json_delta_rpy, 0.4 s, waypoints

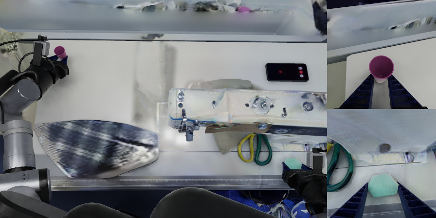R 378 -358 16, 60 19 -78, 30 -95 0, 59. L 461 531 48, 83 11 -54, 13 -99 0, 28. Camera 134 54 927, 29 7 -95, 34 -94 3

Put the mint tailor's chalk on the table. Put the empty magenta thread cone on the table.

{"right": {"position": {"x": -0.4, "y": 1.3, "z": -0.5}, "rotation": {"roll": 0.1, "pitch": 0.1, "yaw": 0.0}, "grip": 0.46}, "left": {"position": {"x": -0.1, "y": -0.2, "z": -0.4}, "grip": 0.20}}
